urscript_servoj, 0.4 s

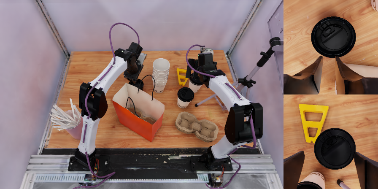R joints 9 93 72 -21 14 12, 441 -273 159, 75 -13 -65, -17 -99 0, 86. L joints -28 126 122 -65 -1 -1, 424 86 130, 32 -14 -94, -43 -90 -1, 21. Camera -166 22 945, 52 2 -85, 0 -100 -2
servoj([0.1544, 1.6252, 1.2574, -0.3678, 0.2405, 0.2133]) # right
rq_move(0) # right
servoj([-0.4824, 2.1945, 2.1275, -1.1397, -0.0228, -0.0252]) # left
rq_move(193) # left

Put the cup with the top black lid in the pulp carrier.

servoj([0.1273, 1.6383, 1.2495, -0.3299, 0.2138, 0.1835]) # right
servoj([-0.4893, 2.2063, 2.1518, -1.1547, -0.0181, -0.0234]) # left
rq_move(194) # left
